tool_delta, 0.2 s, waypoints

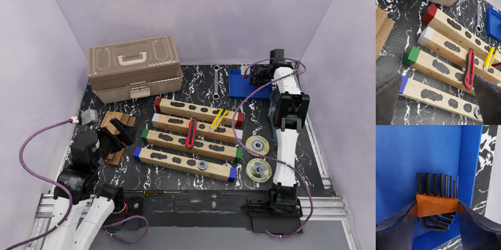R 344 913 810, -38 78 51, 7 -52 85, 50. L -235 694 379, 15 36 92, 85 -52 6, 91. Camera 947, -1 86 51, 100 2 0

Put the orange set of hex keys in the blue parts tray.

R499507494497502499458 L500500500
